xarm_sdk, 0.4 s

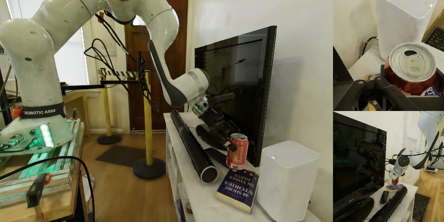R 616 -289 156, 26 -77 -58, -95 -31 -1, 64. Camera 167 -666 433, 39 88 -27, 92 -40 0
arm.set_servo_cartesian([616.1, -288.5, 156.5, -179.1, -54.7, -72.5])
arm.set_gripper_position(623)

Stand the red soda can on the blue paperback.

arm.set_servo_cartesian([628.3, -296.6, 125.4, -180.2, -55.1, -73.1])
arm.set_gripper_position(615)
